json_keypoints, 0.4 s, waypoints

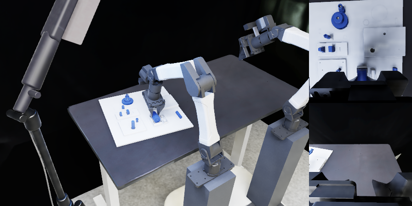R 339 -251 235, 77 0 -64, 1 -100 0, 74. L 382 279 52, 31 -6 -95, -19 -98 0, 28. Camera -520 848 886, 69 -43 -58, -53 -85 0
{"right": {"points": [247.4, -251.0, 311.8, 338.8, -203.6, 234.4, 339.7, -297.6, 234.8]}, "left": {"points": [344.7, 286.1, 166.4, 376.9, 255.1, 52.4, 386.1, 302.6, 52.4]}}

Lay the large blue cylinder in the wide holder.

{"right": {"points": [247.5, -251.1, 311.9, 338.9, -203.6, 234.3, 339.7, -297.6, 234.7]}, "left": {"points": [333.8, 286.6, 162.1, 381.4, 267.7, 53.1, 385.3, 287.4, 53.3]}}
